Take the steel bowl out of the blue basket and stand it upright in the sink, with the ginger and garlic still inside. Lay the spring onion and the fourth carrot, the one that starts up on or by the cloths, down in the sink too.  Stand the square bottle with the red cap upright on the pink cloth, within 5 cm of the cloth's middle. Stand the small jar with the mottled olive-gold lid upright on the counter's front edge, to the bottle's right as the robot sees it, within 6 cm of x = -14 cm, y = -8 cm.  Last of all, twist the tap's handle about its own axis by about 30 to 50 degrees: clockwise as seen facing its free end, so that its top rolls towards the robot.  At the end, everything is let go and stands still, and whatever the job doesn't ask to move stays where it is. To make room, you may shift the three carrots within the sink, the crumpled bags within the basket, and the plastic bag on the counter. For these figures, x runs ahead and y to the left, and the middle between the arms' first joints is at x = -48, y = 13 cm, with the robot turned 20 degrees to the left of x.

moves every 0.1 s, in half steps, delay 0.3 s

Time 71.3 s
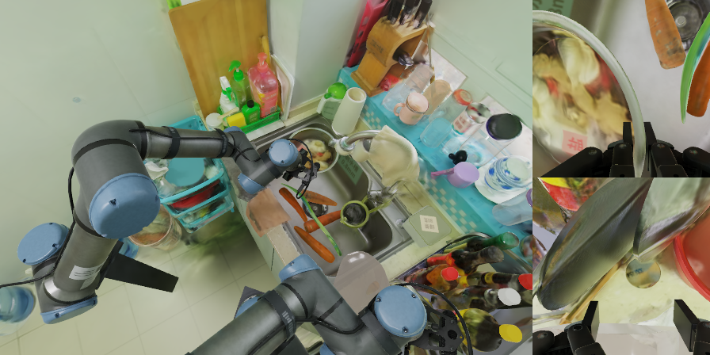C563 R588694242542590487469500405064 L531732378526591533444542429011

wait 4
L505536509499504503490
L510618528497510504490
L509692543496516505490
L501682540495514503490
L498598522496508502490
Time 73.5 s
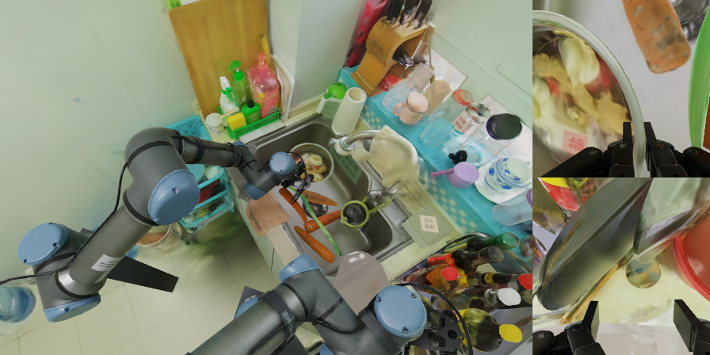C563 R588694242542590487469500405064 L533766384527592528437539433012

L501520502
L500516500
L500512500
L500506500
L500506500
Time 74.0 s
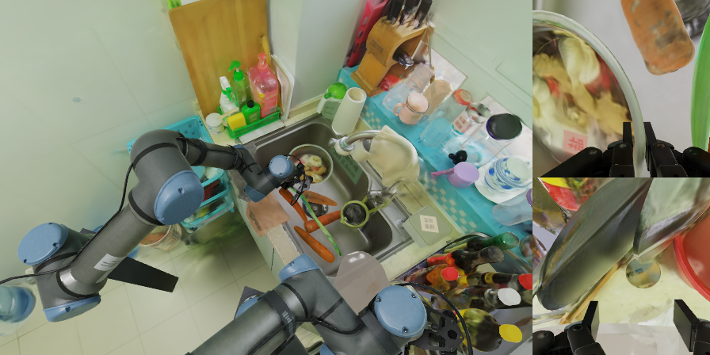C563 R588694242542590487469500405064 L533770385527592529437540433012

L500504500500500500519
L500504500500500500519
L500502500500500500519
L499502498500500500510
L495490496
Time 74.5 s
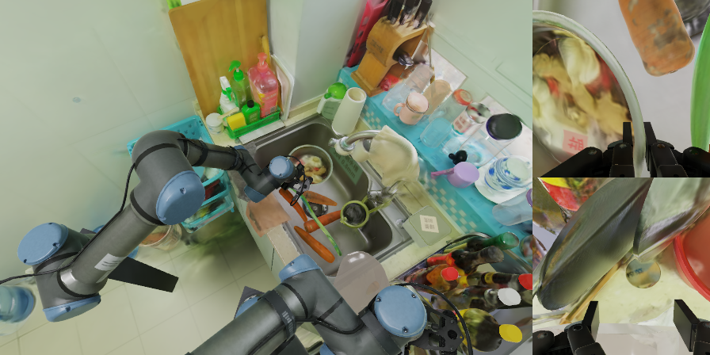C563 R588694242542590487469500405064 L533771385527592529437540433016

L492480493
L491468491
L494466492
L493464490
L495472491
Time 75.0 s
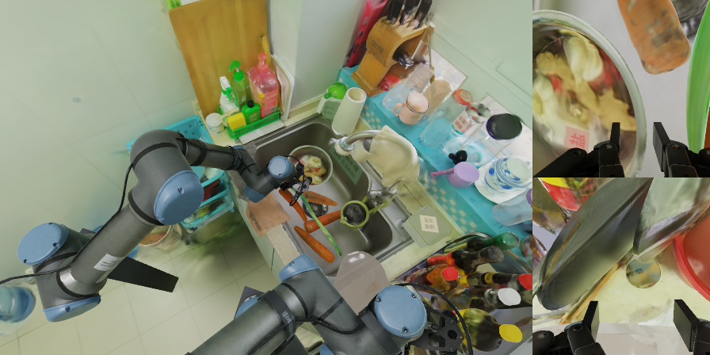C563 R588694242542590487469500405064 L532770384527592529437540433030

L495472491
L496474493
L495478496
L498490496
hold
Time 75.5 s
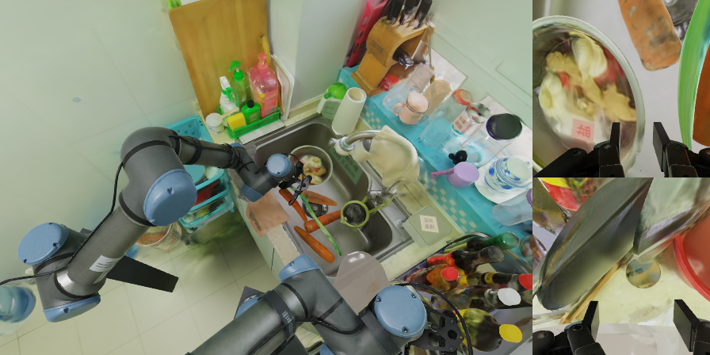C563 R588694242542590487469500405064 L531764382527592529437540433030

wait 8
L495490507
L481462524
L458420549497498504500
L431380570497496506500
L403346583495494507500
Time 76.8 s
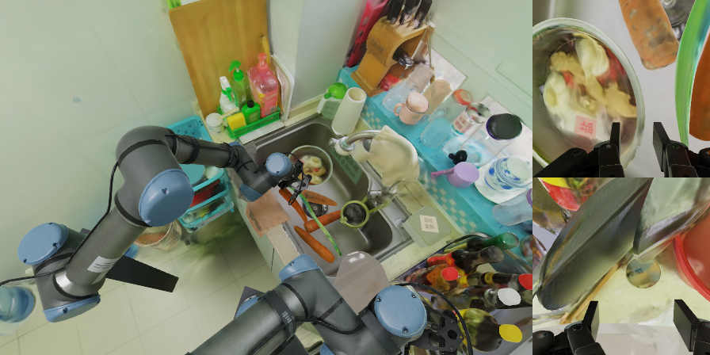C563 R588694242542590487469500405064 L530760382527592530437540433030

L375322584495492507500
L349306578492492506500
L325300563492492506500
L307300541492492506500
L295310515492490506500
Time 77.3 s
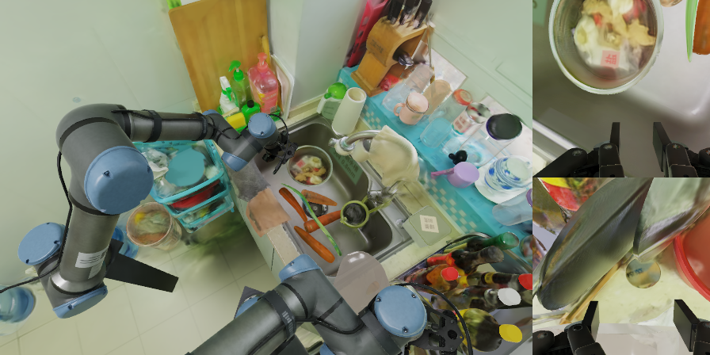C563 R588694242542590487469500405064 L510729398522594527438535429030

L292326488491490505500
L299348466490492503500
L314368447490492503500
L334392434492492502500
L361416429492492502500
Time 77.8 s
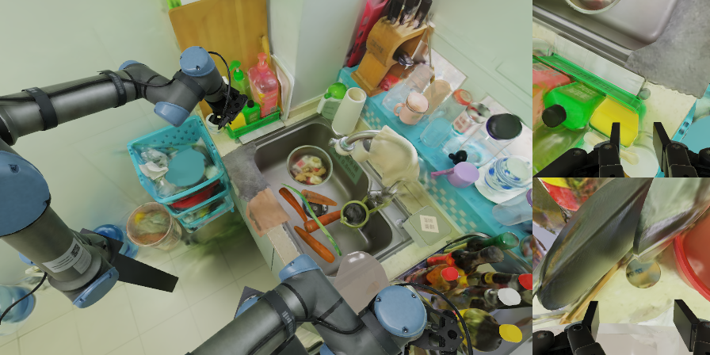C563 R588694242542590487469500405064 L465686403515596522442527423030

L389440434494496501500
L420460447496496500500
L453478466
L479492486
L494500497
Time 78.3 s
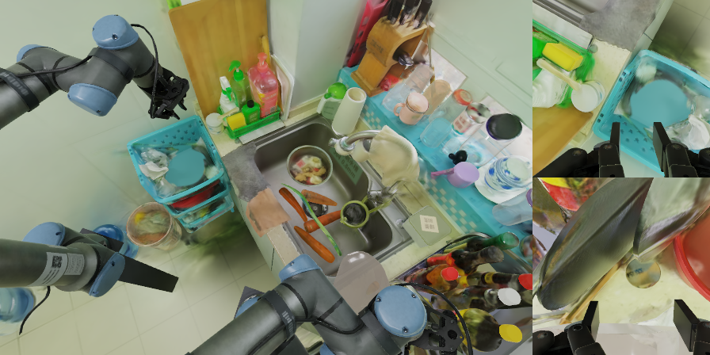C563 R588694242542590487469500405064 L432664388513598517446521419030

hold
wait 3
R502506499
R511522499
R519544497
R523562492499500498500
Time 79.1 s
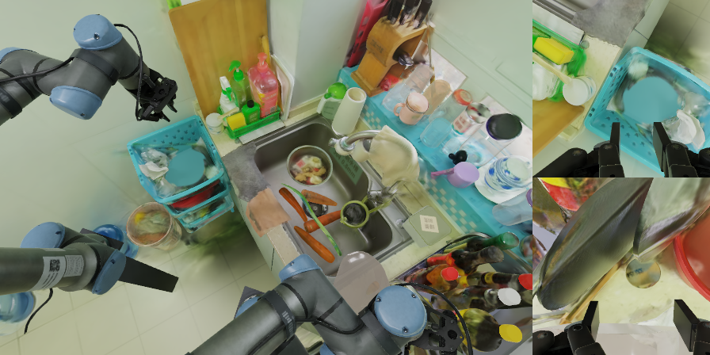C563 R588694242542590487469500405064 L427662385513598517447521418030

R522572486498500496500
R519574481
R513568477498500496500
R507554478
R501534486
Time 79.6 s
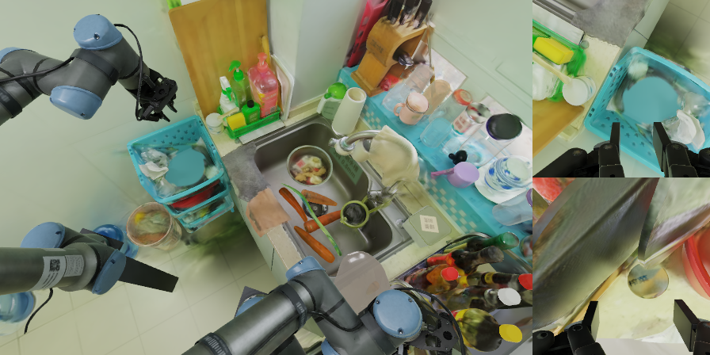C563 R592705241543589486469501405064 L427662385513598517447521418030

R501516493
R499504498
hold
hold
hold
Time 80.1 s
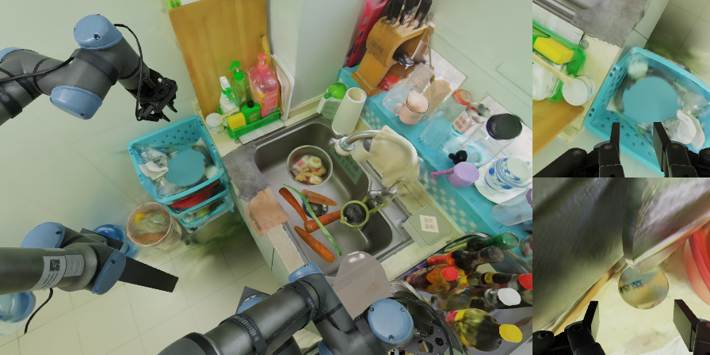C563 R593714237545588486469501405064 L427662385513598517447521418030

hold
R490500507500502500500
R481500515500504500500
R474500520499506498500
R482500514
R484500513500504500500
R481500512498504501500
R477500517500506500500
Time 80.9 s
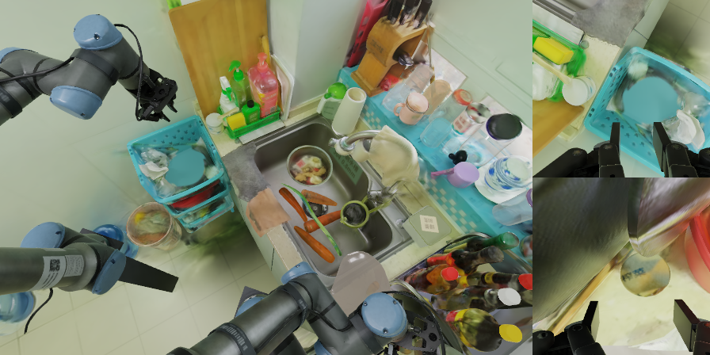C563 R590714240544588485467500406064 L427662385513598517447521418030

R481498515
R484498513500504500500
R489500508
R490500507500504500500
R489500508
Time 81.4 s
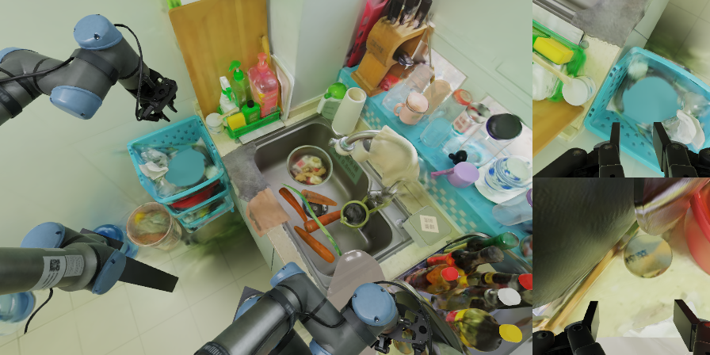C563 R586714243544588483463500407064 L427662385513598517447521418030

R487500509
R489500508500502500500
R490500507
R492498506500504500500
R493498508
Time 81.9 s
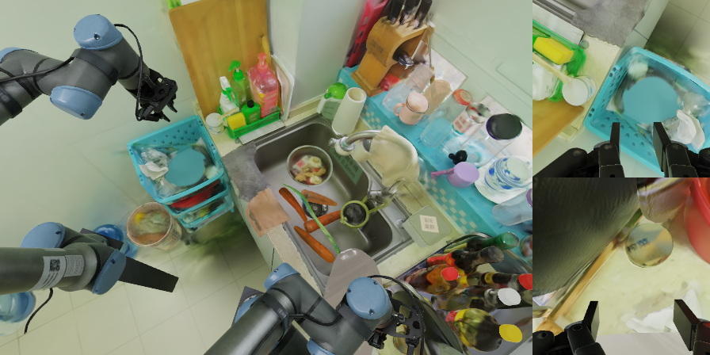C563 R583714245543588482462500408064 L427662385513598517447521418030

R494498506
R495498507
R496498505
R496500505500502500500
R495500503
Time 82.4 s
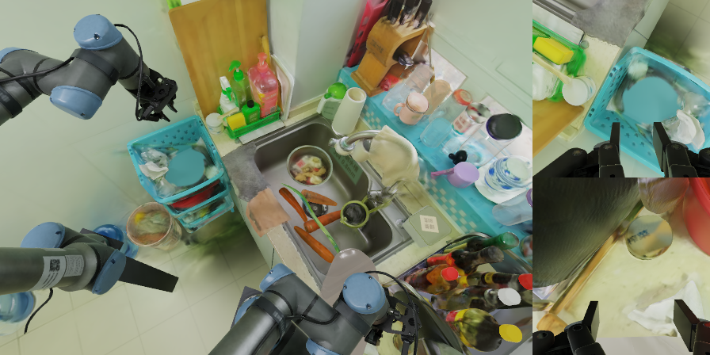C563 R581714246543588481460500408064 L427662385513598517447521418030

R496490505500504500500
R496480505
R500482504
R501490502
hold
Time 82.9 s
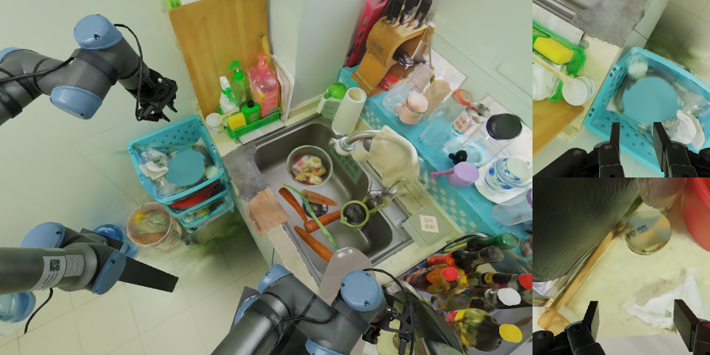C563 R580714247542589481459500409064 L427662385513598517447521418030

hold
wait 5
R504502498
R512506493
R524510485
R532516474499498498500
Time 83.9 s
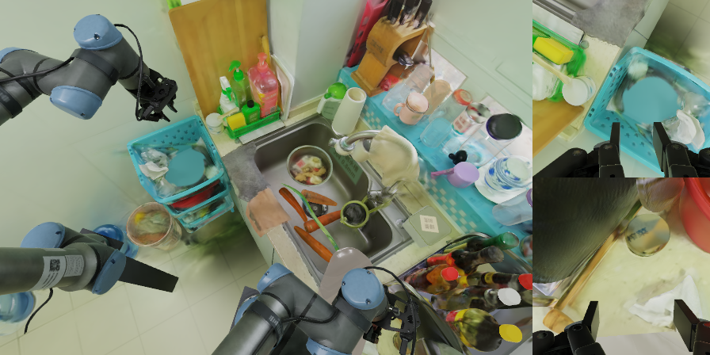C563 R580712247542588481458500409064 L427662385513598517447521418030

R538520464
R537522458498496496500
R533520455496496497500
R524516460
R515512472
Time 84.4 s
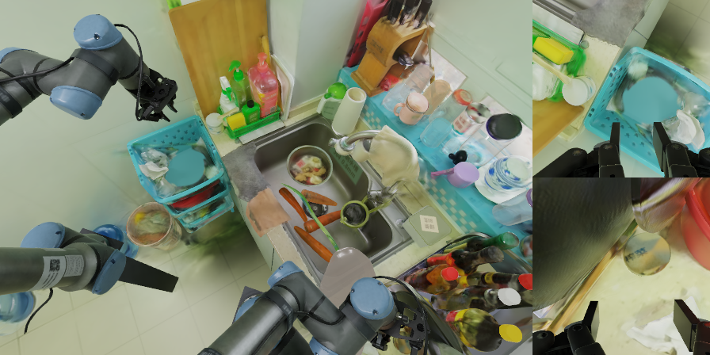C563 R587714242544588481459501409064 L427662385513598517447521418030

R505508488
R501504497
hold
hold
hold
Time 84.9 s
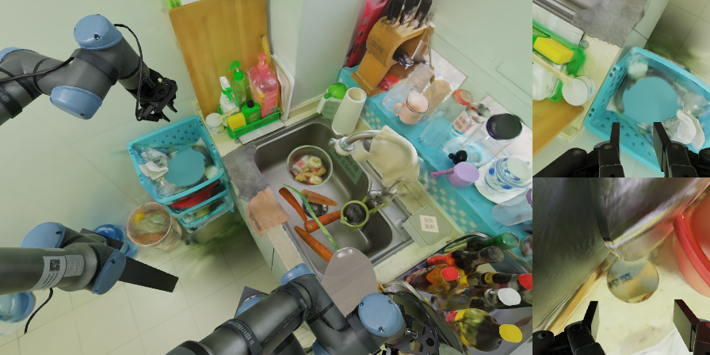C563 R591717236545587480461500408064 L427662385513598517447521418030

hold
R504512498498500496500
R510522497497500495500
R513530495496500493500
R509520495
R508520494
R512522493499500498500
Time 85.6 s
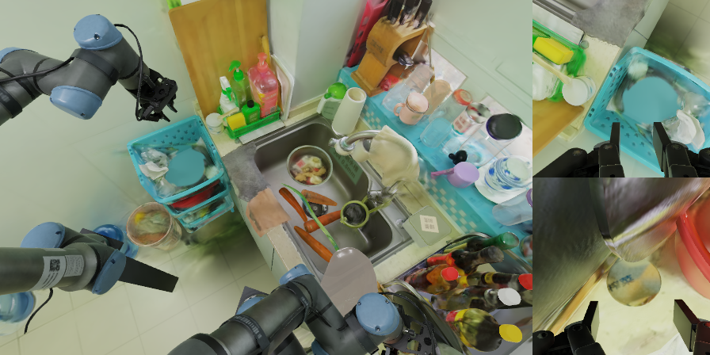C563 R592719235548586480461500408064 L427662385513598517447521418030

R514530493498500496500
R509520495
R508516494
R511514494
R512518493
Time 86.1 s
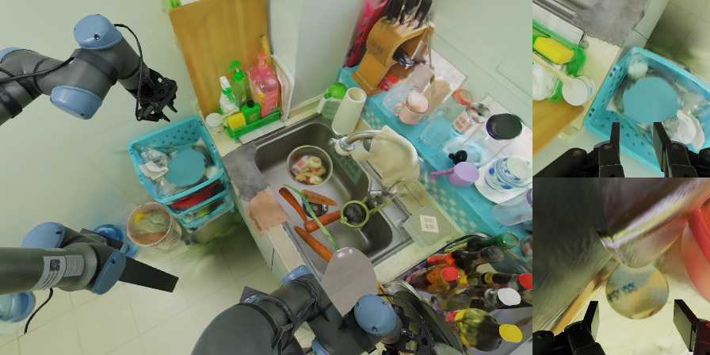C563 R595724234550584479461500408064 L427662385513598517447521418030

R513516495
R510512497
R508506498
R504502500
hold
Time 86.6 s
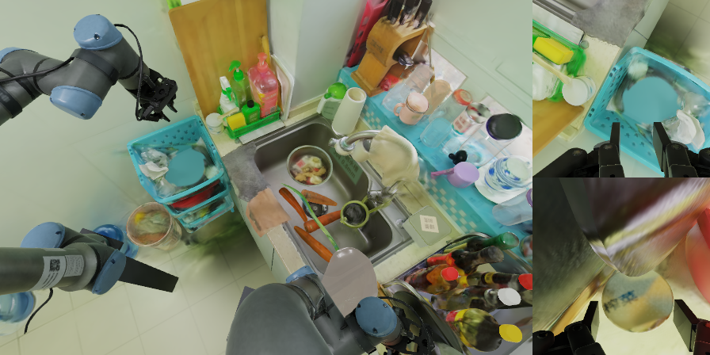C563 R597728233550584478461500408064 L427662385513598517447521418030

R500502500500500500460
R500500500500500500460
R500500500500500500460
R500500500500500500460
R500500500500500500460
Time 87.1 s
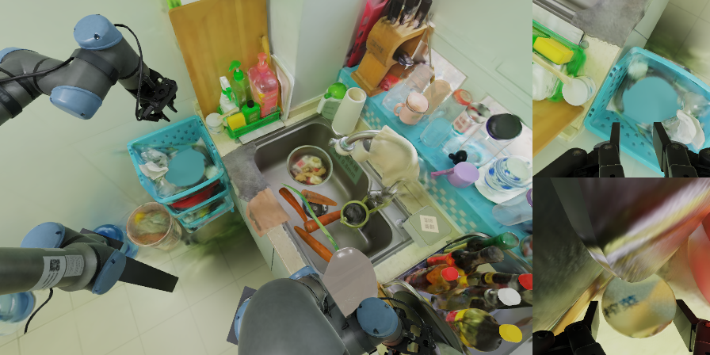C563 R598729233550584478461500408060 L427662385513598517447521418030

R500500500500500500460
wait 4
R493496504
R485492510501502502490
R478486514
R478482514501504502490
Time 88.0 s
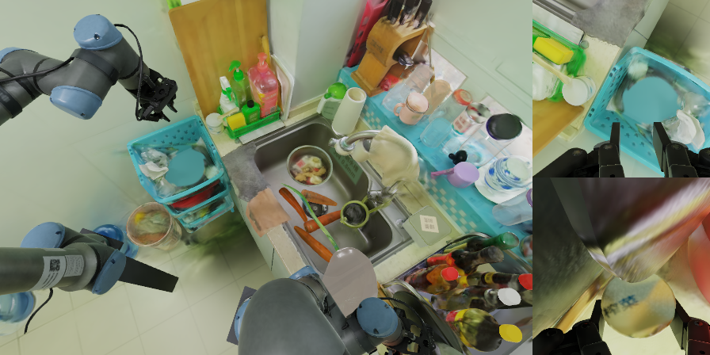C563 R598729233550584478461500408055 L427662385513598517447521418030

R479484511
R484478508501504502490
R488474507
R492466506
R493468508502502499490
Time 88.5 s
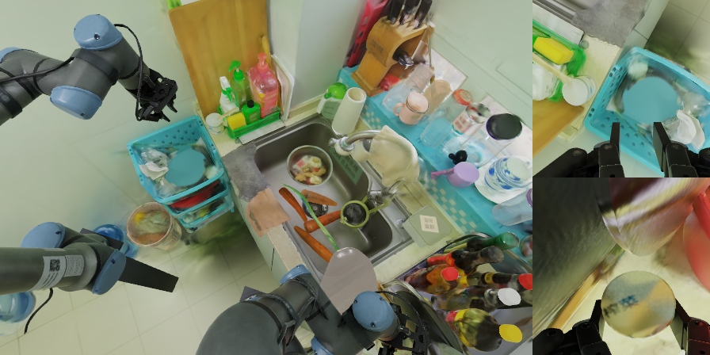C563 R593726235548585478459500409055 L427662385513598517447521418030

R493468508
R495472507502504499490
R494470506
R496470505499504498490
R496466505
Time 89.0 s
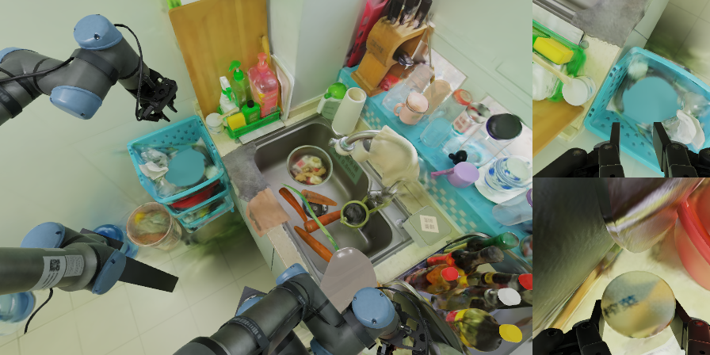C563 R591719237547585478457500410055 L427662385513598517447521418030

R498466505
R496464505502502499490
R496466505500504500490
R497476504
R500476504
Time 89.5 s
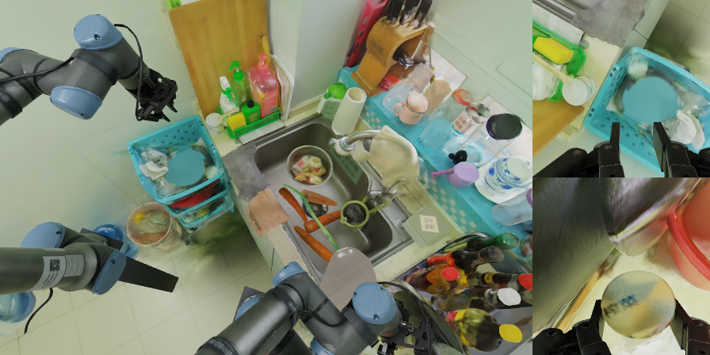C563 R589713238547585476455500411055 L427662385513598517447521418030

R497474504501502497490
R497468504
R499482503
R501492502
hold
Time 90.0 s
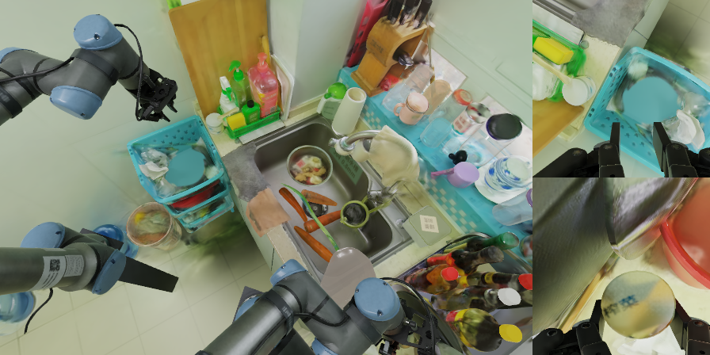C563 R588707238546585475453500411055 L427662385513598517447521418030

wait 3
R501496506
R498488526
R496476552501498502490
R491462577
R482452591502496504490
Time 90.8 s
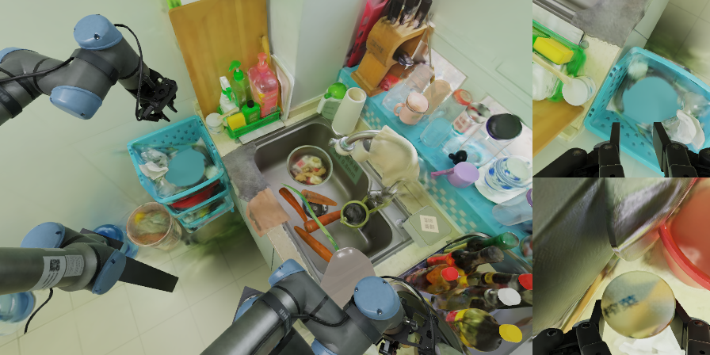C563 R588705239547585475453500412055 L427662385513598517447521418030

R470442597
R461434593500496500490
R454430585499496498490
R452430573498494496490
R452434559500494496490
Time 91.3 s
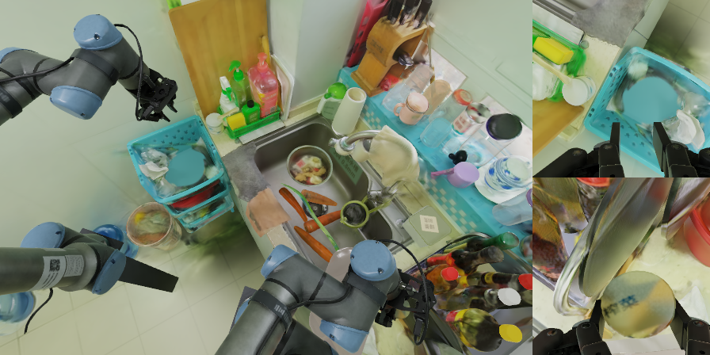C563 R584695257546586477455499411055 L427662385513598517447521418030

R458442545500496496490
R468454530500496496490
R482470517
R492486506
R498496501
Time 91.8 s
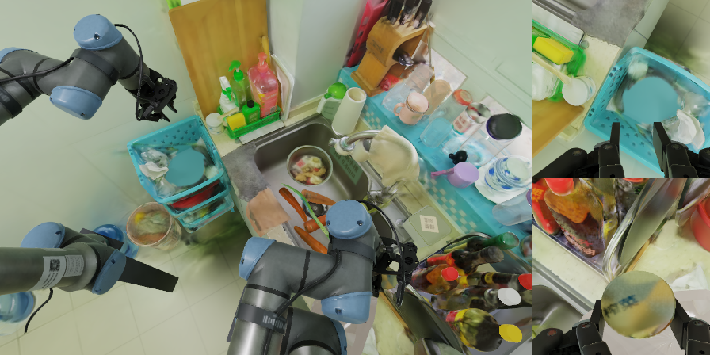C563 R573681271549584477458500409055 L427662385513598517447521418030

hold
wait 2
R494506510
R479524538502500504490
R454552576503500505490
R425580607504500507490
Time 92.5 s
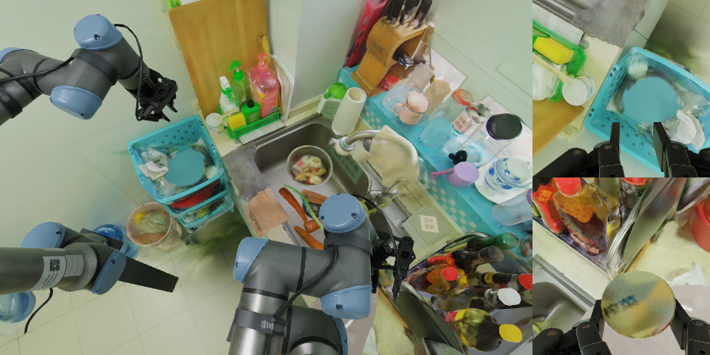C563 R571678273550584478459500409055 L427662385513598517447521418030

R397598618501500506490
R372610613501500506490
R354616595499502503490
R347616570
R352610542496504497490
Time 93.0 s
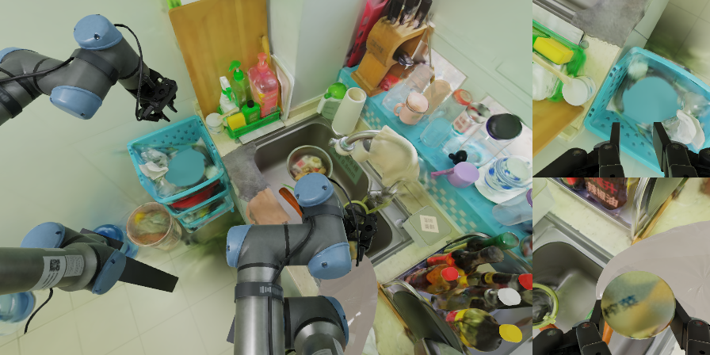C563 R556693293546586480459500409055 L427662385513598517447521418030

R366598516495504496490
R391580499496504493490
R420560490498504492490
R452536491499502494490
R479518495
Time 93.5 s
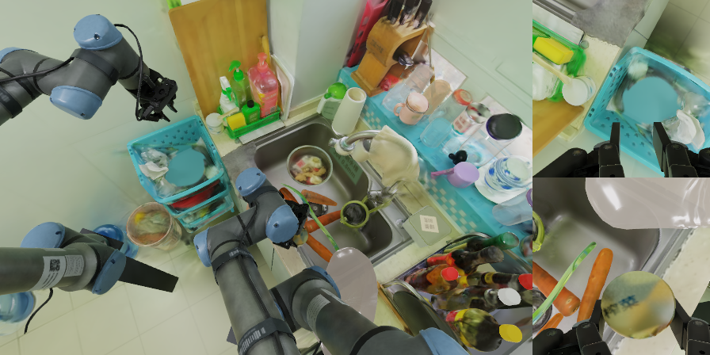C563 R524718305547586477457499410055 L427662385513598517447521418030

R496504497
hold
hold
hold
hold
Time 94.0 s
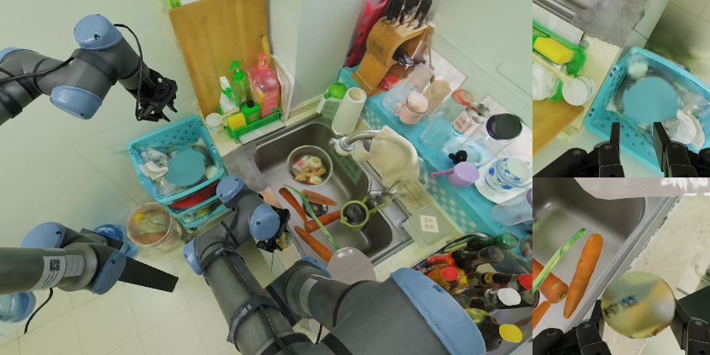C563 R515724304549584476456500410055 L427662385513598517447521418030

R499508498
R499514498
R500516500
R500516500
R500516500
R500516500
R500512500
R500508500
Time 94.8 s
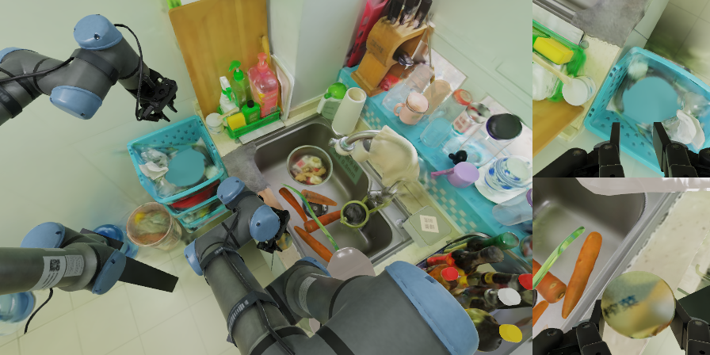C563 R515727304549584476456500410055 L427662385513598517447521418030

R500504500
R500504500
R500502500500500500515
R500502500500500500515
R500500500500500500515
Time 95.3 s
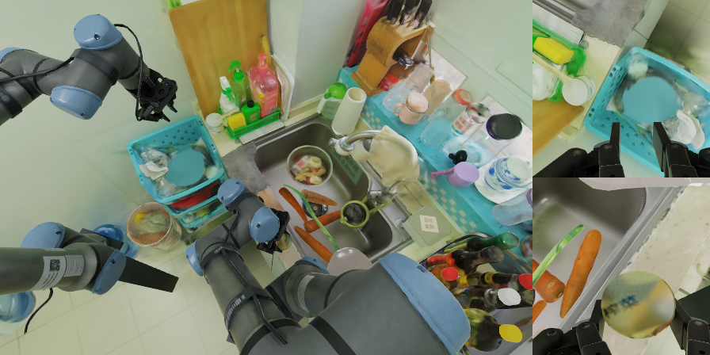C563 R515729304549584476456500410055 L427662385513598517447521418030

R500500500500500500512
R498488501
R496476502
R493470504
R493470504
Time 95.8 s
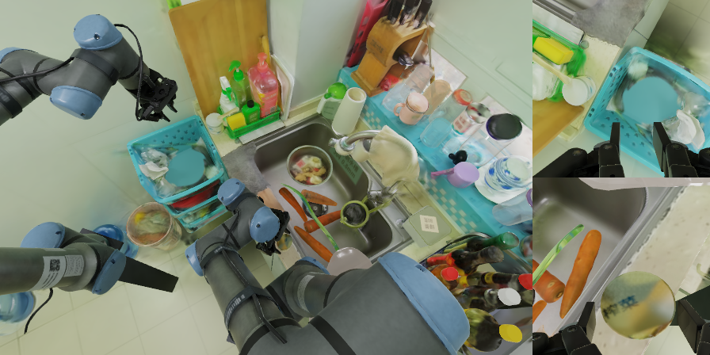C563 R515729304549584476456500410070 L427662385513598517447521418030

R493470504
R493468504
R491468505
R491470505
R491470505
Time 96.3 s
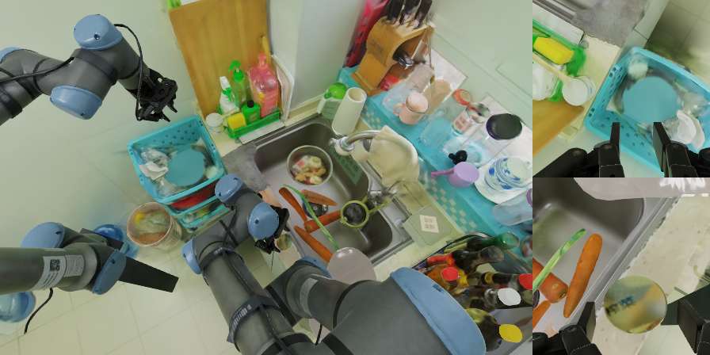C563 R514722304549584476456500410070 L427662385513598517447521418030

R493468504
R493474504
R496486502
R498496501
hold
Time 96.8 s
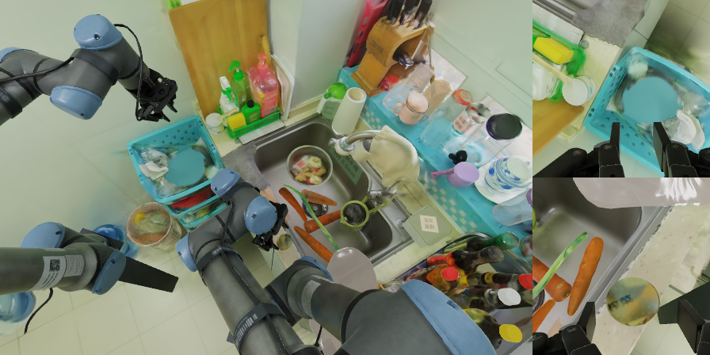C563 R513715305549584476456500410070 L427662385513598517447521418030

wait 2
R502498504
R509494509499502503500
R523488517500504504500
R537482528501506506500
R553476533502508508500
R570470538500510509500
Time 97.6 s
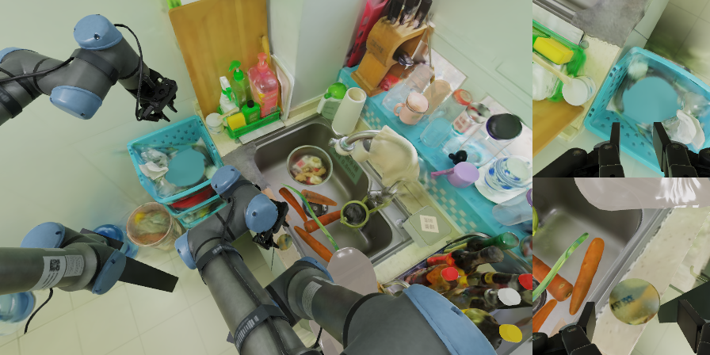C563 R514714306548584476455500410070 L427662385513598517447521418030

R589464537500512509500
R608458533502514508500
R627454526504514507500
R645450514506514506500
R660446499505514504500
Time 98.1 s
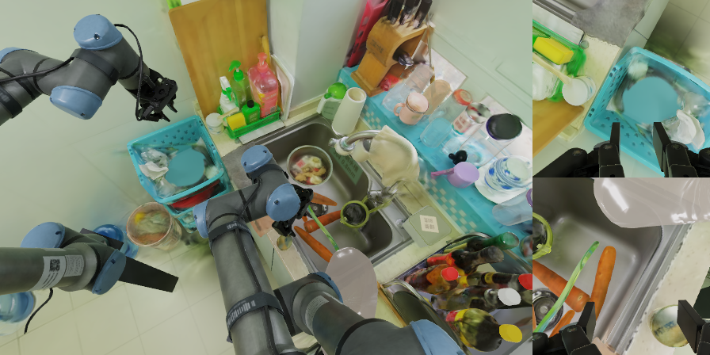C563 R528707314540587473449497414070 L427662385513598517447521418030

R671442477504516503500
R677440459503516501500
R678442438504516498500
R672442418503516496500
R662444403501516497500
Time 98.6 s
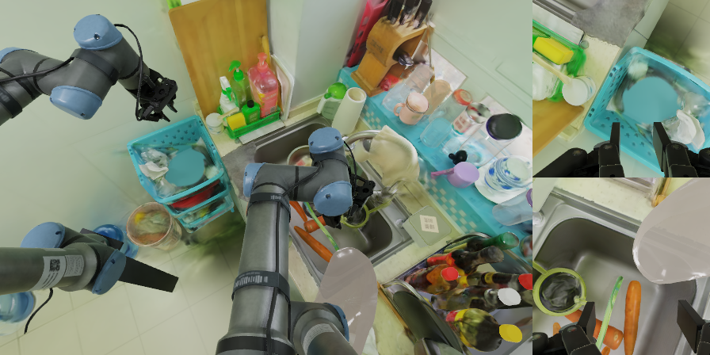C563 R563695314534590472439498421070 L427662385513598517447521418030

R647446393498514496500
R628452392498512496500
R605456395498510496500
R583464409496510497500
R559474428496508497500
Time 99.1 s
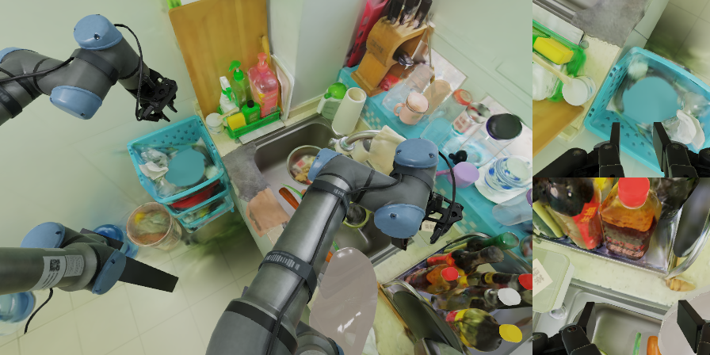C563 R600682294532589468430500429070 L427662385513598517447521418030

R535486455
R514494479
R504498495
hold
hold
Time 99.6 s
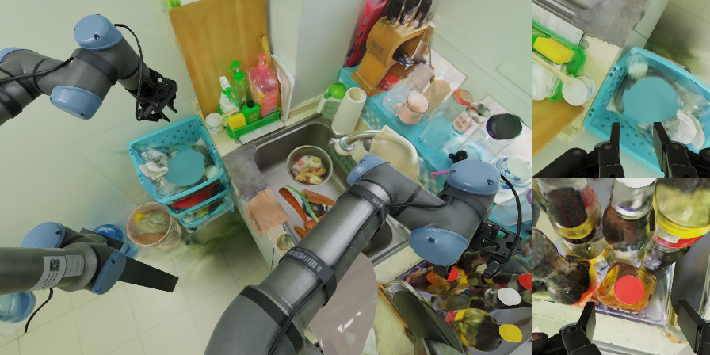C563 R615675277531588465426500433070 L427662385513598517447521418030

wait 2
R505512497500500500491
R509522495500500500491
R509528495500500500491
R508528494500500500492
R510530493500500500493
R511530490498500501493
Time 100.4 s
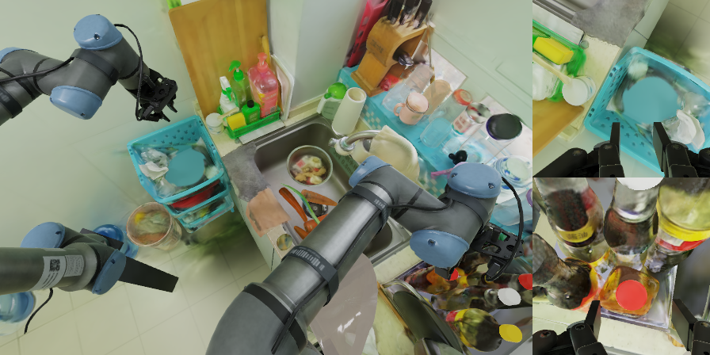C563 R617677276532588465426500433061 L427662385513598517447521418030

R509528491
R506526490
R506526490
R506526490
R505518493
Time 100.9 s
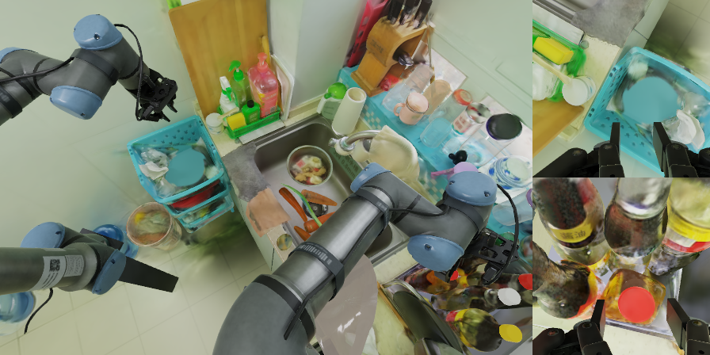C563 R619683275532588465426500433054 L427662385513598517447521418030

R502512495
R501506497
R499506498
R499504498500500500460
R499502498500500500460
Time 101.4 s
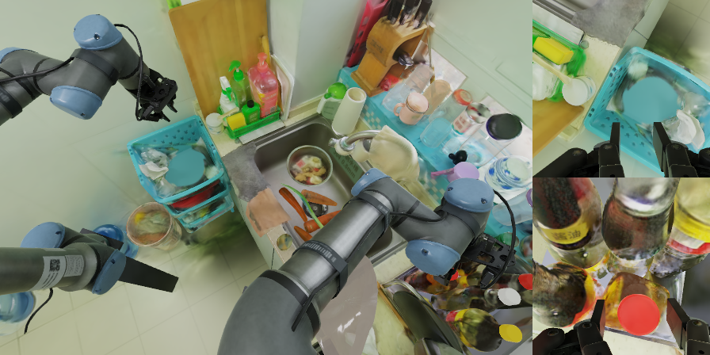C563 R620687273532588465426500433054 L427662385513598517447521418030

R499502498500500500460
R499502498500500500463
R499502498500500500467
R499500498501500502467
R500500500501500502467
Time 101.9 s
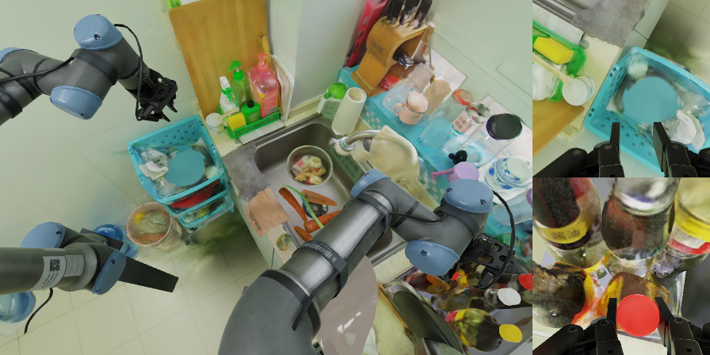C563 R620687273532588465426500433033 L427662385513598517447521418030

hold
hold
hold
hold
R500492500
